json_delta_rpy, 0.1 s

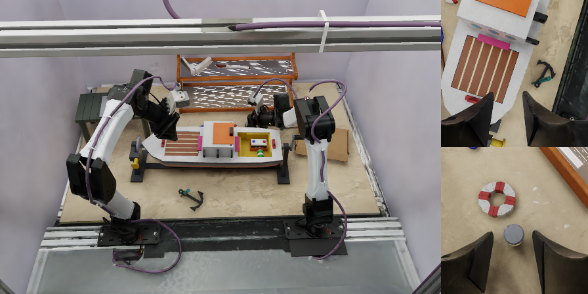R 467 -120 29, 44 79 -43, 87 -49 -1, 52. L 227 149 259, 19 -69 -70, -96 -28 1, 36. Camera -638 29 1172, 66 -2 -75, -4 -100 0

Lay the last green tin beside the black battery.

{"right": {"grip": 0.55}, "left": {"grip": 0.42}}
